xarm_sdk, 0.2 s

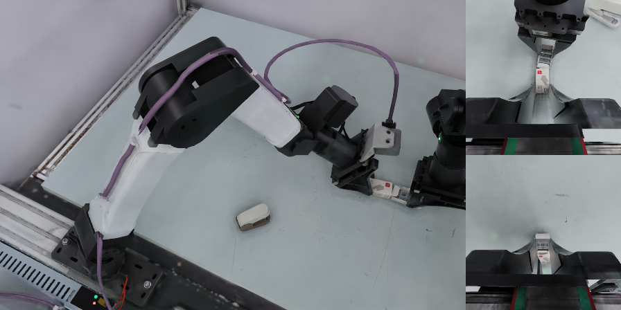R 377 -162 21, -2 -21 -98, -100 1 2, 27. L 371 -70 22, 15 -88 -46, -98 -18 1, 31. Camera -120 -2 704, 52 25 -82, 44 -90 0
right.set_servo_cartesian([377.4, -162.1, 20.7, 179.0, -12.3, -90.6])
right.set_gripper_position(281)
left.set_servo_cartesian([371.1, -69.9, 21.8, 178.9, -62.9, -78.9])
left.set_gripper_position(317)

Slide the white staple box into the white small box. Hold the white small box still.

right.set_servo_cartesian([376.4, -156.6, 24.7, 179.2, -10.8, -87.8])
right.set_gripper_position(263)
left.set_servo_cartesian([371.2, -70.0, 22.0, 178.9, -62.9, -78.9])
left.set_gripper_position(296)
